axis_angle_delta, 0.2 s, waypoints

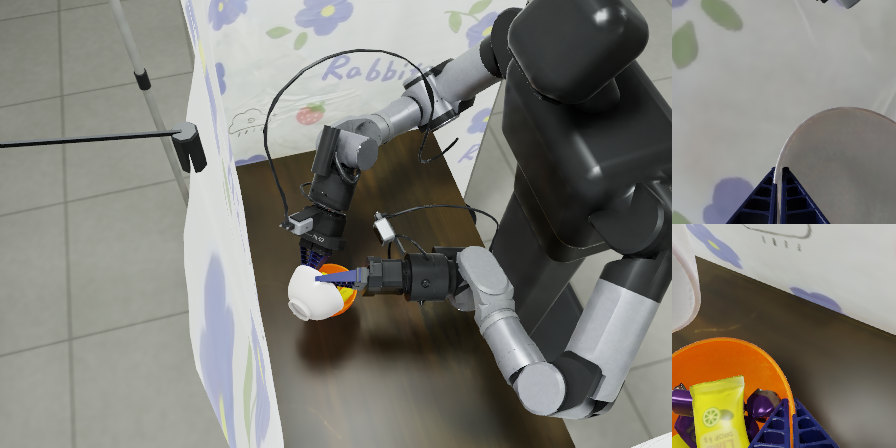R 489 -23 149, 50 65 -57, 61 -73 -30, 4. L 475 59 301, 96 -26 8, 1 -27 -96, 5. Camera 574 544 1282, -13 -51 -85, -97 26 0

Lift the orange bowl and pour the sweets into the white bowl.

right position: 0.0 -3.2 1.4; rotation: -0.17 -0.04 -0.98 10.4; gripper: 0.0
left position: 4.1 4.3 0.2; rotation: -0.57 0.82 0.09 24.7; gripper: 0.0
